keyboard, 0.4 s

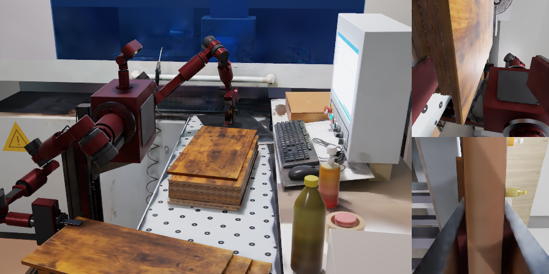R -424 793 1310, 98 1 -19, 0 -100 0, 12. L 99 678 2135, -24 19 -95, -5 -98 -18, 68. Camera 827, 0 34 94, 100 0 0

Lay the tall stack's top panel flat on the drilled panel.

R> z14 L> f3 s1 k1
